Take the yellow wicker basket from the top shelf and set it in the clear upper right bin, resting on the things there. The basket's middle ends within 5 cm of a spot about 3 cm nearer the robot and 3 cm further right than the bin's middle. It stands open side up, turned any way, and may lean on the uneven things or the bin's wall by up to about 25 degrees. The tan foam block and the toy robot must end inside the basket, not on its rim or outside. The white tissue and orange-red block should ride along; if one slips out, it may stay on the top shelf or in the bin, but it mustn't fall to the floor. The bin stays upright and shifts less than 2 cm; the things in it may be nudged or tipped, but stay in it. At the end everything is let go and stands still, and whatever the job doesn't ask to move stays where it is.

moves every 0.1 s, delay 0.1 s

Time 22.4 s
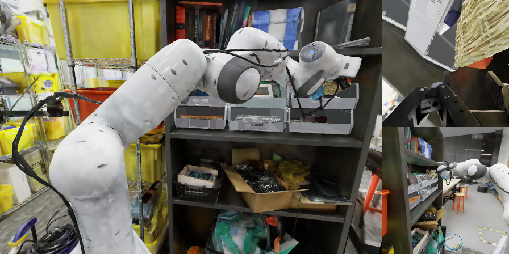C515 R665504453578528557478428565049e518496366

R459511464491494503500
R462510468490495504500
R466508473490495505500
R470506477491496505500
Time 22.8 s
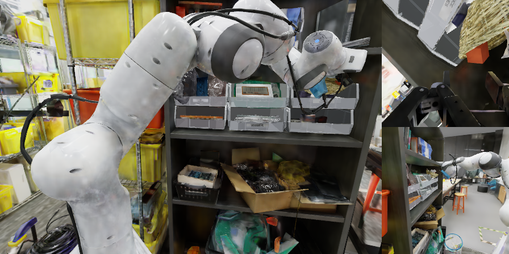C515 R655503443573533560474432569049e513482352

R474503479492496505500
R479503480494496505500
R482503482495497505500
R485503484496498504500
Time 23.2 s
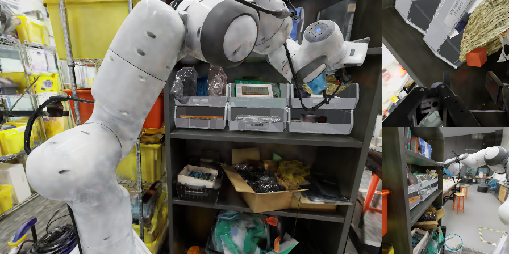C515 R650501440570538561473435571049e509477348

R487503485496498504500
R488502487496498504500
R488501486496498504500
R490501487497498503500
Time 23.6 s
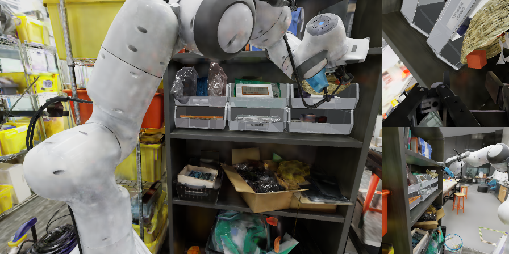C515 R648501438568541561473437573049e506474346

R492502489498499503500
R494503491
R495504492
R496504493
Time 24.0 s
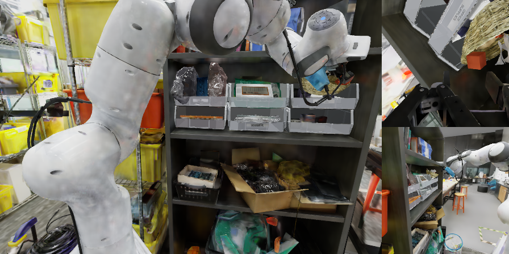C515 R646501437567543561473438573049e505473345

R497503492
R497501493
R498500495
R499500497
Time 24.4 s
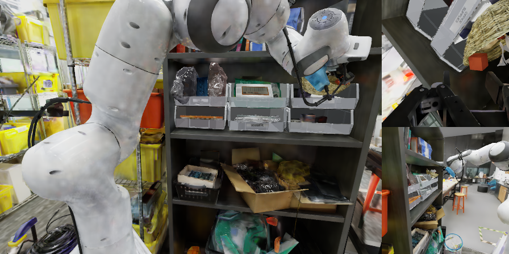C515 R646501435566544561474438574049e504472345

hold
hold
hold
hold
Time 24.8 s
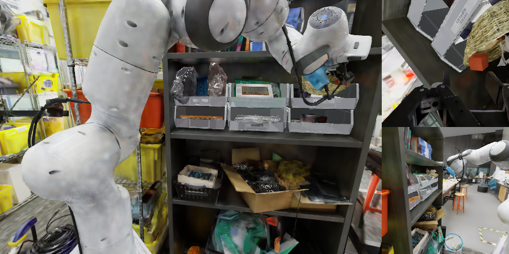C515 R645501435566545561474438574049e503472345

hold
hold
hold
hold
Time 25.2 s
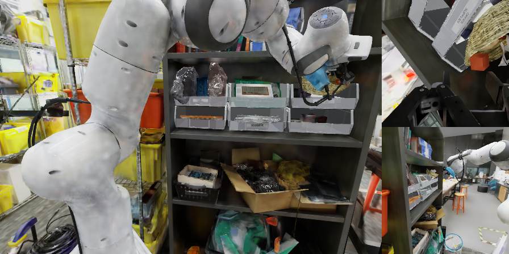C515 R645502434566545561474438574049e503472345

hold
hold
hold
hold
